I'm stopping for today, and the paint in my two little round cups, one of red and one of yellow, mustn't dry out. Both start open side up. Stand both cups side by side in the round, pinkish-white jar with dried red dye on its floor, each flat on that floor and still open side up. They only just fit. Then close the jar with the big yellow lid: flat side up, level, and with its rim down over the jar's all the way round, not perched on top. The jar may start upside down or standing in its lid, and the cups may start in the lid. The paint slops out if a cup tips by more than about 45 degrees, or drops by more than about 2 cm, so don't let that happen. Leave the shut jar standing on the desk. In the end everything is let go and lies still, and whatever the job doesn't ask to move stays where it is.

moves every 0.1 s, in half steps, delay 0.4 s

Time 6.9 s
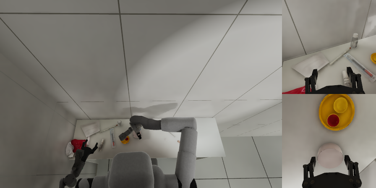C561 R499792319500600500445501583072e572696307 L418772300526528592596501472072e421718168

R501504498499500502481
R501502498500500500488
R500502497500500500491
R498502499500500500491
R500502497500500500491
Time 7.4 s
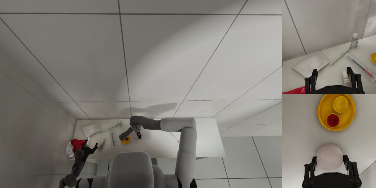C561 R499793319500600500445500583065e571695307 L418772300526528592596501472072e421718168

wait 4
R498494499
R498486499
R500470500499502504490
R499460502499504510490 Le517514499
R497450503496508520490 L513498500496500492500e518514500
R494446500494510529490 L525494505494500482500
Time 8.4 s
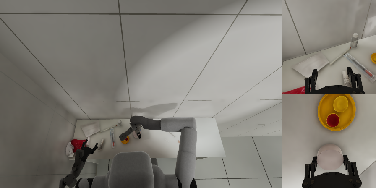C561 R499793319500600500445500583064e573695307 L418772300526528592596501472072e421719168

R493456502496514533490 L543492505491504474500
R490468497494514535490 L553494506489506467500
R488478492493514536490 L556492505487506466500e503516505
R487484494493516536490 L556492505487504466500e506518505
R487488491491516535490 L554488507489504464500
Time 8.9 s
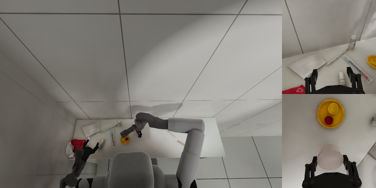C561 R498783319484599497450494587064e583695303 L421772300529529591596492473072e423720168

R488486492491514535490 L556492505487504466500
R488486492493514536490 L557492507489504467500
R488486492493514536490 L557490507489504464500
R489488491491514535490 L557490507489506464500
R490488494491516535490 L556490505487506466500
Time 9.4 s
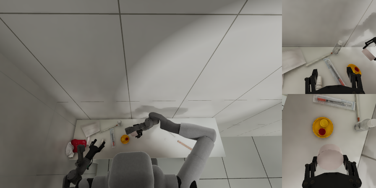C561 R494777318453588496465486593064e599703293 L434771301541529587587459473072e422723170

R490488494491516535490 L556492505487504466500
R489488491491514535490e526534451 L556490505487504466500
R489488491493514536490e520534454 L554490507489504464500
R489490491491514535490 L554492507489504464500
R491490492491514535490 L554492507489504464500
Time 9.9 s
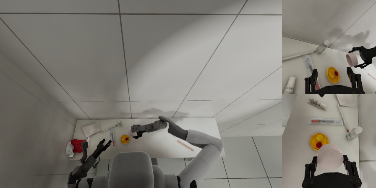C561 R491773316427568499483483597064e609710282 L448769302552525582569431477072e421727172

R490490497491516535490 L554490507489504464500
R491492495491516535490 L553492506487502466500
R491492495491514535490 L553492506487502466500
R497500497494508519490 L533494504493502478500
R497500497494508516490 L530494505496502480500
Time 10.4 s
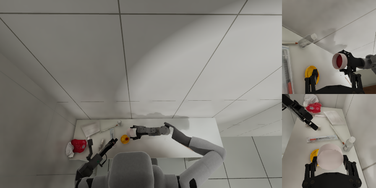C561 R487769315409541506500486599064e613717272 L462767304561516578543411485072e423734175

R493490499495510522490 L533492504493502478500
R493494496496508520490 L534494503493504478500
R495498496497504510490e496522486 L519494503498502487500
R497500497498504509490e496520486 L516496503496500489500
R497496500498506512490 L519494503496500486500
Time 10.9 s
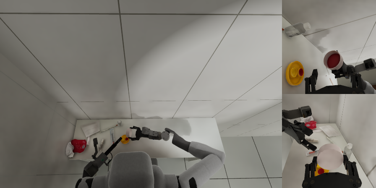C561 R485766314403519514513492599064e614722268 L472766305565508575520402493072e427739178

R497498500497506510490 L519494503498502487500
R497498500497504510490 L516496503498502490500
R497496500498504509490 L513496503498500490500
R497498500498504509490 L514496502498500490500
R497496500498504509490 L514496502498502490500
